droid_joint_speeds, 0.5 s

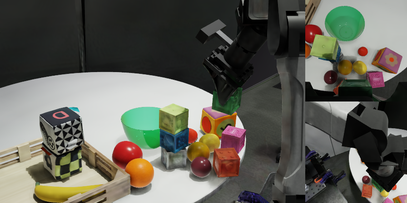R joints -60 111 96 -52 -24 -52, 249 -362 195, 53 -12 -84, -9 -99 8, 48. Camera -28 484 570, 46 -79 -41, -86 -50 0

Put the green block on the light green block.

[0.38, 0.23, 0.57, -0.21, 0.18, 0.54, 0.49]
